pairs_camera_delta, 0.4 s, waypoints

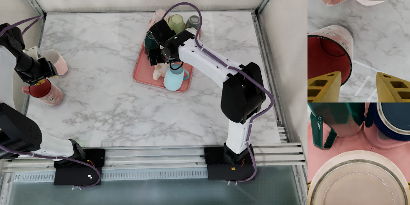R 48 -193 816, -8 -9 99, 98 -19 6, 84. L -407 -93 725, -1 20 98, 90 -43 10, 37. Camera 810, 0 -32 -95

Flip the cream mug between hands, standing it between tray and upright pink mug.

R: position x=-8 y=-23 z=-80 rotation rx=+0.6 ry=-10.6 rz=+1.9 grip=-41 | L: position x=+100 y=-52 z=-79 rotation rx=+8.4 ry=+26.5 rz=-7.3 grip=+1
